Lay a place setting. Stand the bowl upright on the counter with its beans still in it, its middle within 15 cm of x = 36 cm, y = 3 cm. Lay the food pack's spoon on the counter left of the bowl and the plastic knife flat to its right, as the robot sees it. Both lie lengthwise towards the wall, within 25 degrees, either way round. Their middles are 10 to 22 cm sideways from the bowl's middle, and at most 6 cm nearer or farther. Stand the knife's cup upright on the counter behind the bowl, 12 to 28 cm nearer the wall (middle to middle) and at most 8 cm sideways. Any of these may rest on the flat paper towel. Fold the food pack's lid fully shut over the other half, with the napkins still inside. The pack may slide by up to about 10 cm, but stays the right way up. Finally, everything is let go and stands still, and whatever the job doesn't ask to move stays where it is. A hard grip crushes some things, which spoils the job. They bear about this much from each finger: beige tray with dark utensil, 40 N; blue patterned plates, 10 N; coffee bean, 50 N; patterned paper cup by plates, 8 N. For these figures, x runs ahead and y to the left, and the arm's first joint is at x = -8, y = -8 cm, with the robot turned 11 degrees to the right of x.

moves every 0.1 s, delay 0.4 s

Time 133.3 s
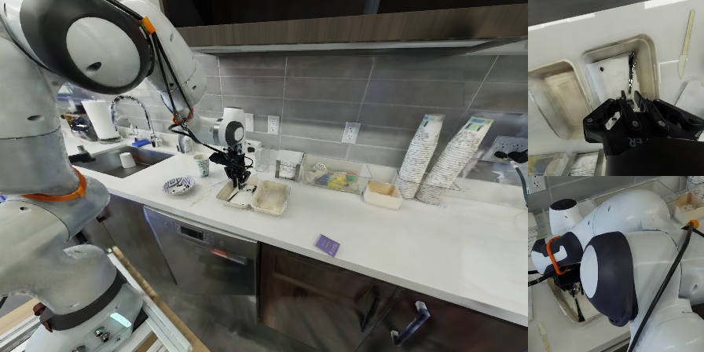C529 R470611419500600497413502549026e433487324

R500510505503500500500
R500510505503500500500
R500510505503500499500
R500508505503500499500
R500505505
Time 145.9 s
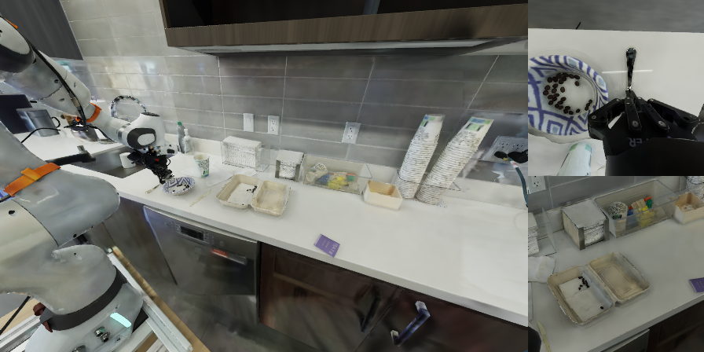C529 R368620441487599504408486537007e363492338

hold
hold
R501492498500500500527
R503484498501500501527
R506467496501500502526
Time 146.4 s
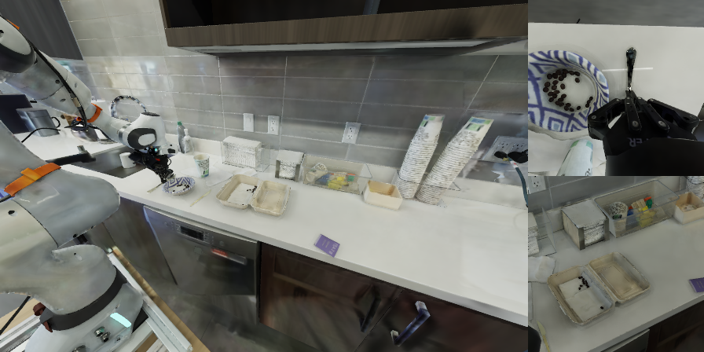C529 R369619442487599506408486537007e363492339

R509451493501500503516
R514439487500500504507
R516435480498500506500
R519443474497500507500
R518462471496500508500
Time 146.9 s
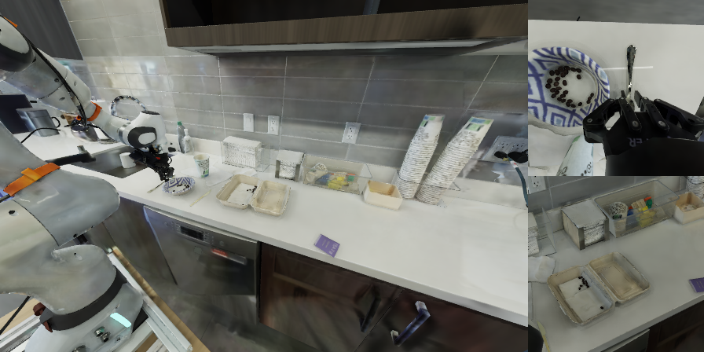C529 R370616444488599508408486537031e365490337

R522474467495500508500e536484472
R516489470494500507500e513493481
R525493472495499503500
R530492475497498501500
R539491474497498499500
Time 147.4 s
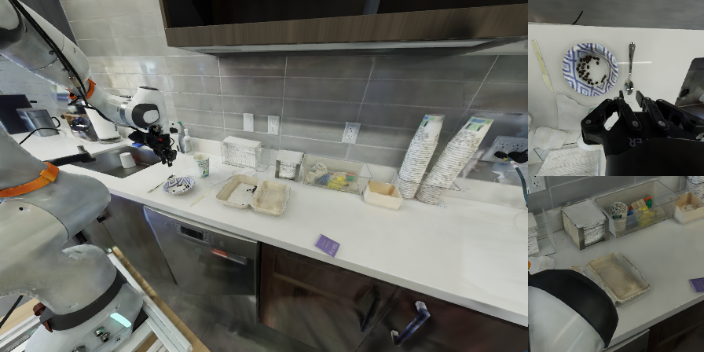C529 R379594443487598513408483536034e380481326

R545492472497498498500
R547494471497498498500
R547495470497499498500
R533497475
R531497475
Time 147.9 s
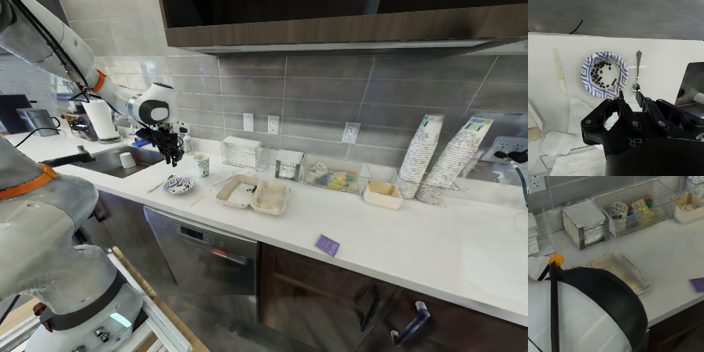C529 R390590436481598510409479536034e383479321

R532497474498498500500
R539497472497498500500
R531497476497498500500
R532497475497499500500
R535498474497498500500
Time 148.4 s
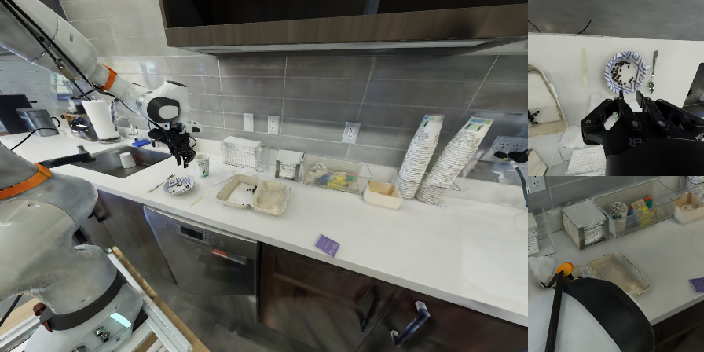C529 R406589431483598510408480535034e381479319

R541497471497498500500e505498495
R533498474496499500500
R535498474496499500500
R535499474496498500500
R540499472496497500500
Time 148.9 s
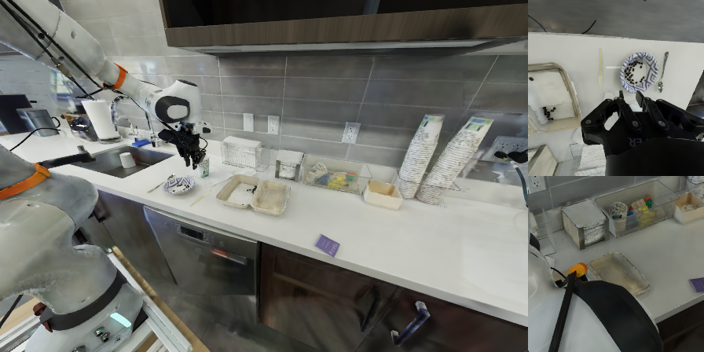C529 R418588426483598511408480534034e382479318

R532501475496498500500
R534501475495498501500
R535501475495497501500
R540500474495497501500
R532500479496498502500
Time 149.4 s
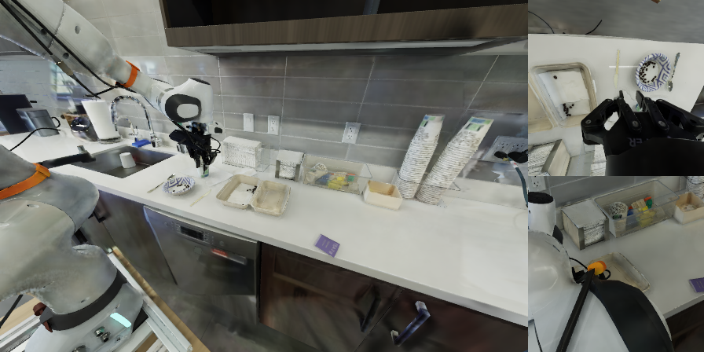C529 R432586420484598511408481533034e384478318

R534499480496498503500
R536500480496497503500
R541500478496497503500
R532500482497498503500
R534501482497498503500
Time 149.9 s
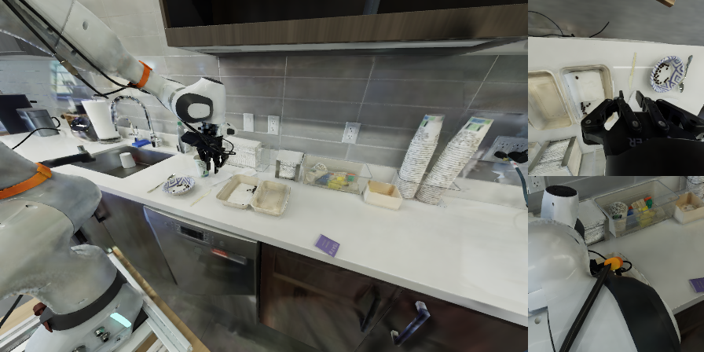C529 R446586414485598510407483533034e387478318

R536502482496497503500
R541503480496497503500
R532503484496497503500
R534504484497498504500
R537506483496498503500
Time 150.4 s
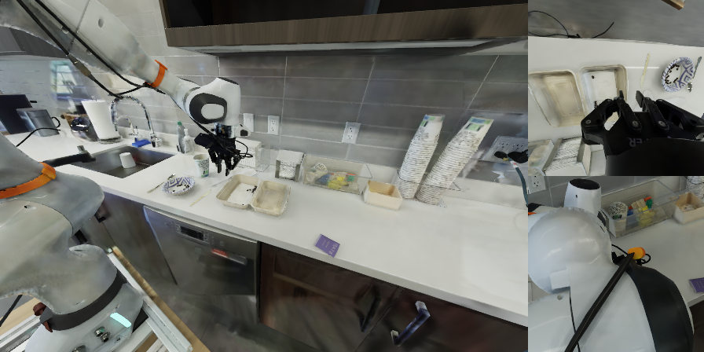C529 R459586409485598510407483532034e393478319

R543506481496497503500
R533505484496498503500
R535507484497498504500
R537509484497498504500
R543510482496497503500
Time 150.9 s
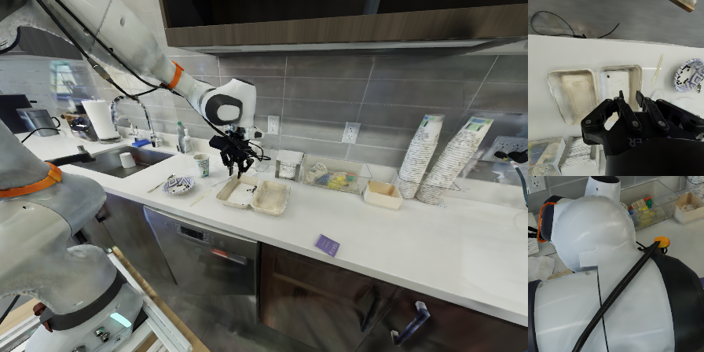C529 R472586404486599509406484531034e402478320

R534509485496497503500
R535510485497498504500
R537512485497498504500
R543513483496497503500
R534511485496498503500
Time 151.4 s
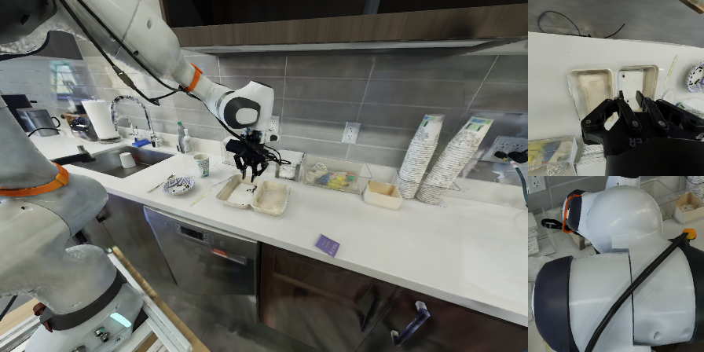C529 R486588400486599509406484530034e412479320

R536513486496498503500
R538514485496498503500
R544515484496497503500
R534513485496498503500
R534514486496498504500e532517506
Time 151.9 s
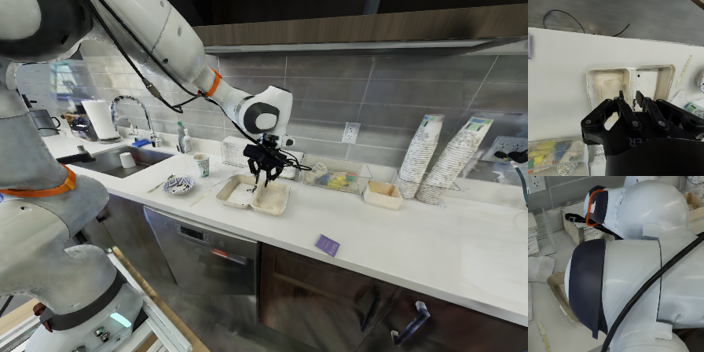C529 R500591397486599509406484529034e423482319

R531514486496498503500e529517506
R530513487496497503500
R527512488496497502500
R523511489495498502500
R519511489495498502500
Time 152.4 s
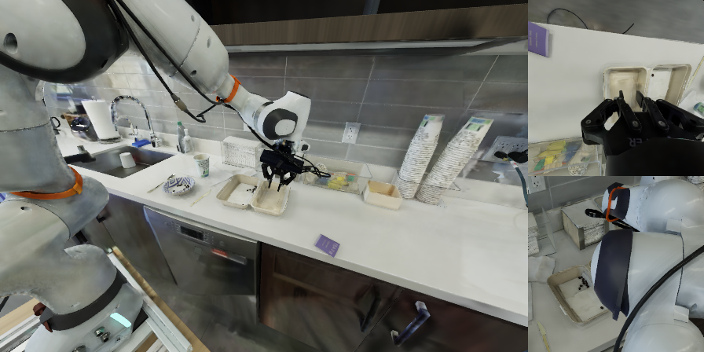C529 R513594394485599509405483528034e434486319

R515510490495498503500
R512509490495498503500
R511509490495498502500
R511509489495498502500
R511509489495498502500
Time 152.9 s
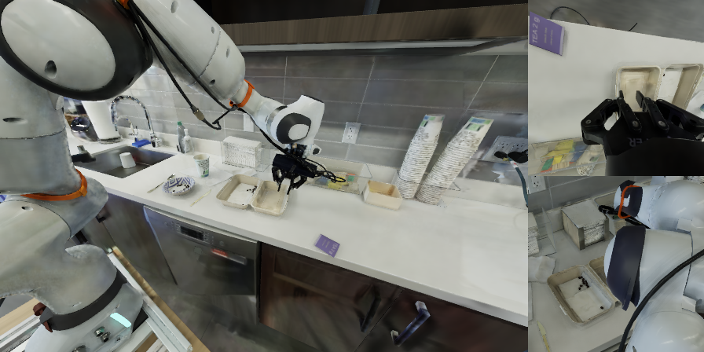C529 R521596392485598509405483527034e440490319

R509509489495498502500
R506509490495498502500
R503508490494498502500
R501507490494498502500
R501507490494499502500
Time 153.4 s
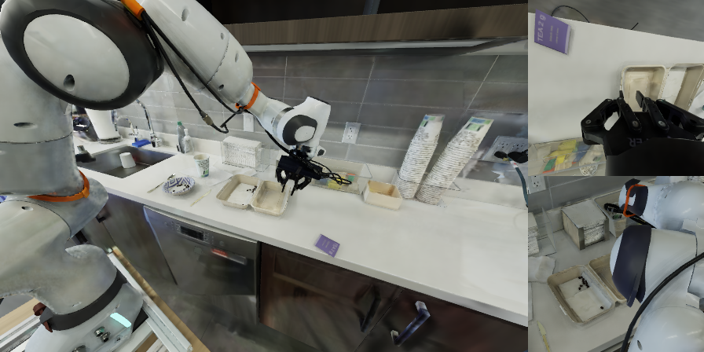C529 R525597391485598510405483526034e443492319

R501506493496499501500
R502504496
R501502498
hold
hold
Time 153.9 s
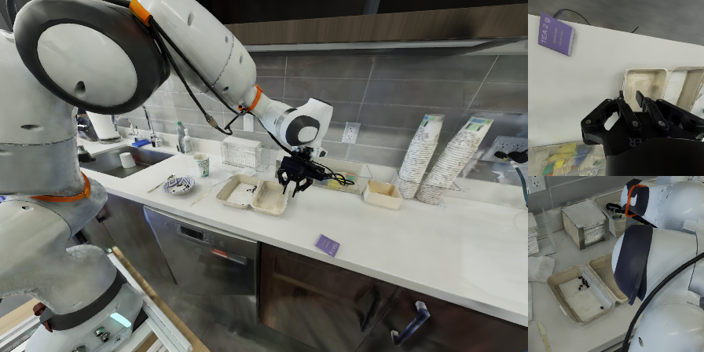C529 R526598390483598506405482525034e444493320

hold
hold
hold
hold
R499503499503502503500
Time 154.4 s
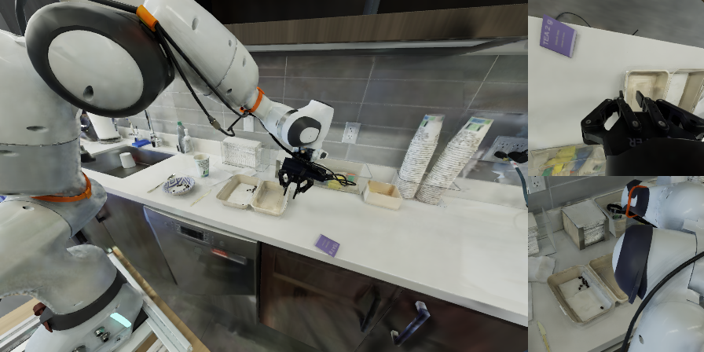C529 R527599389483598505405482525034e446494320

R498506498505503506500
R498509497509504510500
R499512497512504513500
R500513497515504514500
R501513499516503515500
R501513501517503515500
R501512503517503515500
R501510505517503514500
R501509505517503514500
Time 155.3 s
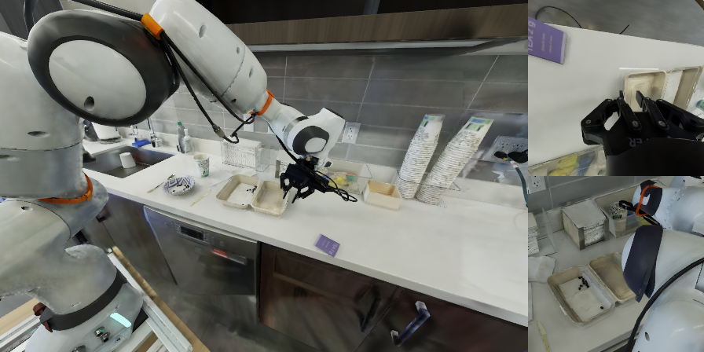C529 R526602386473595513409470529034e449496318

R501508505517503514500
R501508505518504514500
R501508506518504514500
R501509506517504513500
R499508509514503509500
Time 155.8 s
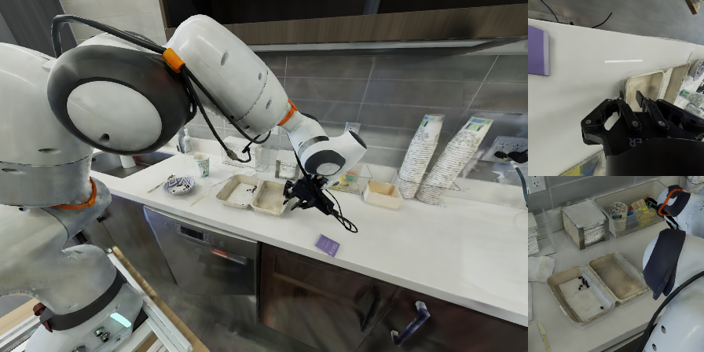C529 R526608384458586528418451528034e456502313

R498506512511502505500
R497503514508501503500
R497499514507500501500
R498498513506500500500
R498499512506501500500
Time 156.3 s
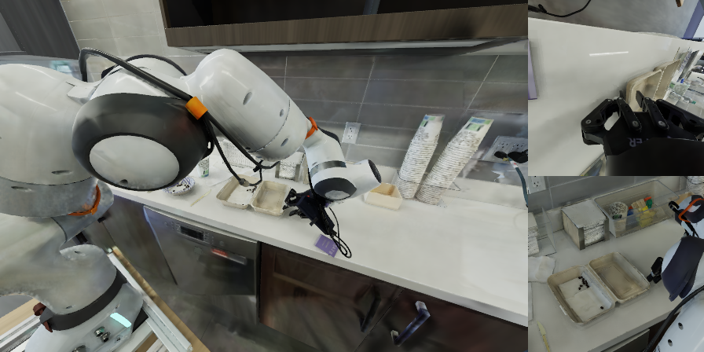C529 R525613383448574542428436524034e463509309

R498502512505501500500
R498502511505501499500
R499502509505501499500
R500500508505501499500
R501499507505501499500
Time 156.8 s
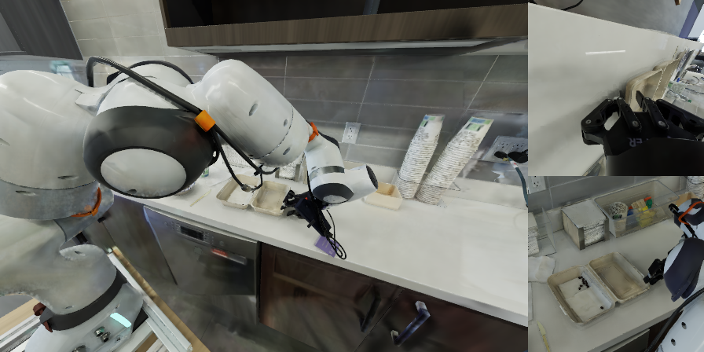C529 R523615385446572543429433522034e464511309

R501499507505502498500
R501499507505502498500
R501499505504501499500
R499499502
hold
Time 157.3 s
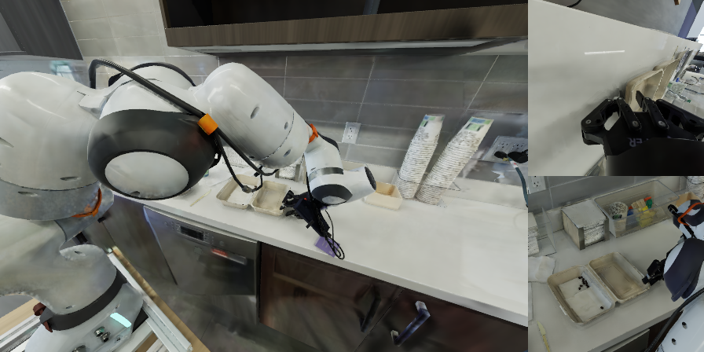C529 R522616386445572543429433522034e465512309

hold
hold
hold
hold
R500500501499500500466
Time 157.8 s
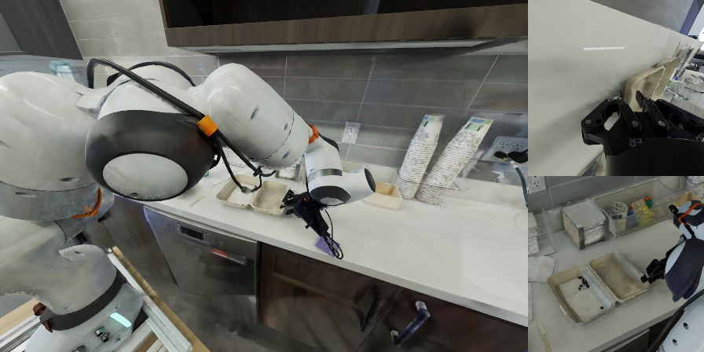C529 R523616388446570547429433520034e465512308

R500500500499500500466
R500500500499500500470
R500500500499500500479
R500500500499500500489
hold
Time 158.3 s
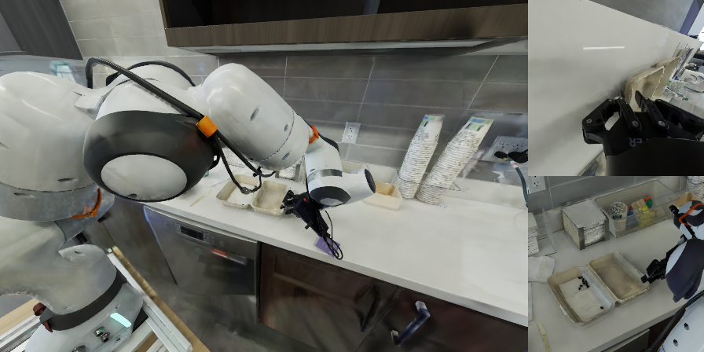C529 R523615388446570547429433519025e465512308

hold
hold
hold
hold
hold
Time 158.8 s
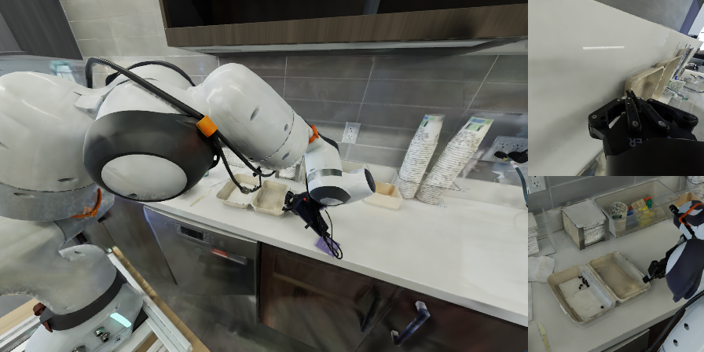C529 R522615388446570547429432519004e464511308

hold
R501497498498500497496
R501494498497500493496
R502485498495500487496
R500477497494500481496
R496470496493499477496
R492465495492499474496
R487464494491498472496
R484465492491498471496
R480467491491498471496
R479469490490498472496
